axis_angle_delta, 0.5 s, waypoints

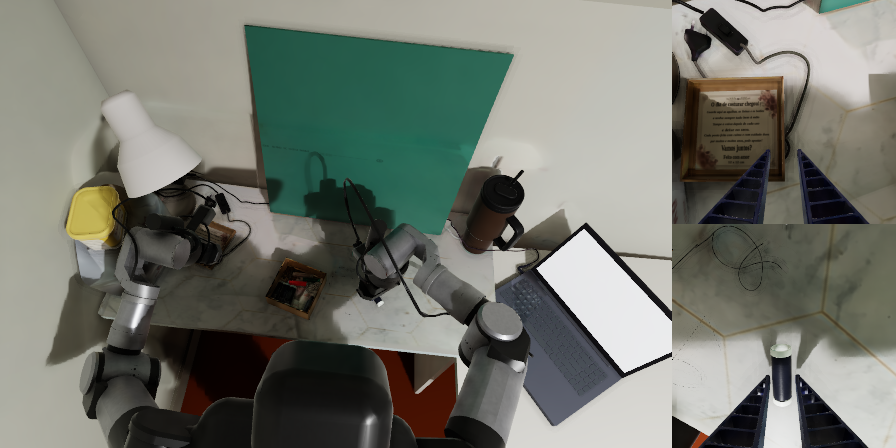R 436 -126 19, 4 10 -99, 60 -80 -5, 26. L 506 320 71, 47 -16 -87, -32 -95 1, 29. Camera 7 -36 1162, 49 3 -87, 9 -100 2

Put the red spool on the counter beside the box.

right position: -0.1 0.1 2.8; rotation: 0.09 -0.17 0.98 5.6; gripper: 2.6
left position: 0.0 0.0 0.0; gripper: 2.8
